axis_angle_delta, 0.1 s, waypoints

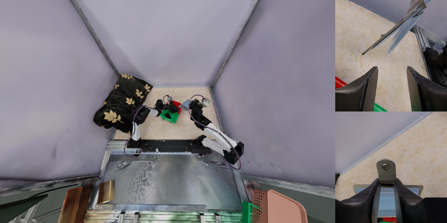R 303 -226 300, 96 -26 -12, -28 -82 -50, 20. L 311 -99 153, -2 -100 4, -86 3 50, 40. Camera -165 -26 972, 49 3 -87, 0 -100 -4

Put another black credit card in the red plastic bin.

right position: 0.0 -0.1 -1.5; rotation: -0.70 0.69 -0.16 3.3; gripper: 0.0
left position: 0.3 -1.0 -0.4; rotation: -0.26 -0.84 -0.47 1.0; gripper: 4.1
